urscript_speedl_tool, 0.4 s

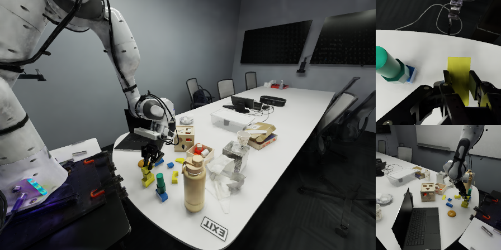R -205 471 497, -28 82 -49, -86 1 51, 29. Camera 584, -1 44 90, 100 1 0

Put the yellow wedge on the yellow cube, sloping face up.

speedl(in_tool([-0.001, 0.000, 0.003, -0.01, 0.00, 0.01]), a=5)
rq_move(255)
